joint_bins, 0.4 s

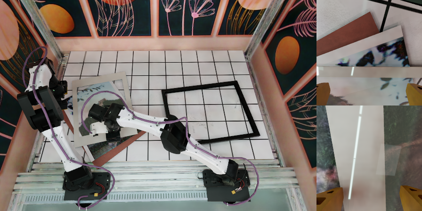R joints 69 152 142 -66 1 -34, 222 212 23, 11 21 -97, 97 17 15, 59. L joints 22 122 101 -70 1 -80, 379 454 74, -1 -1 -100, 98 20 -1, 79. Camera -165 1 948, 50 -1 -87, -2 -100 0

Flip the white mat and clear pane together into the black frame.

130 112 117 125 127 129 163 128 128 128 128 128 128 220
